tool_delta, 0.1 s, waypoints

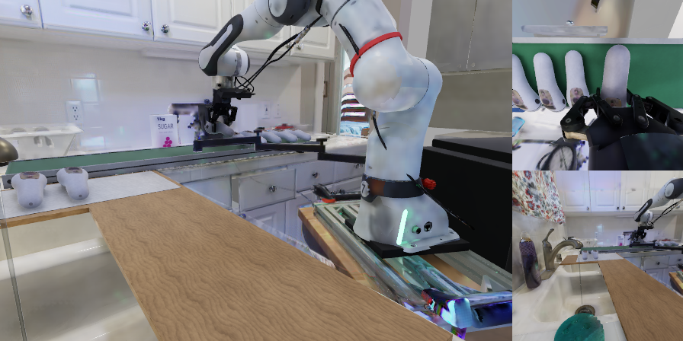R -149 116 1265, -9 99 13, -81 1 -59, 58. Camera 237, 0 22 97, 100 0 0

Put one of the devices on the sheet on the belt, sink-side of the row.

R493501545501499500460
